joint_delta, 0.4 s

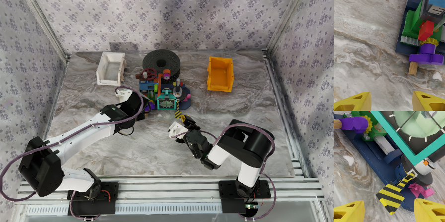R joints 54 102 17 68 28 -33, 281 -52 73, 88 40 -26, 47 -62 63, 41. L joints -43 79 55 -37 -27 -49, 297 148 143, 63 7 -77, 24 -97 11, 32. Camera -161 -6 947, 49 1 -87, -1 -100 -1

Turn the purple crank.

R508502511474517470499 L585484383691719602501
